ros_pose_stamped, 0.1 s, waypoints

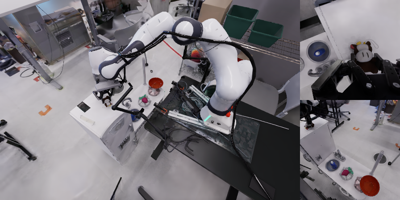R 604 359 413, -16 25 -96, 35 92 18, 46. Camera 46 609 1172, 35 -46 -81, -80 -61 0
pose: {position: {x: 0.6036, y: 0.3594, z: 0.4129}, orientation: {x: -0.167, y: -0.975, z: -0.110, w: 0.099}}
gripper: {position: 0.0463}

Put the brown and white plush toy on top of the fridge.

pose: {position: {x: 0.6082, y: 0.3622, z: 0.4113}, orientation: {x: -0.165, y: -0.976, z: -0.110, w: 0.094}}
gripper: {position: 0.0059}
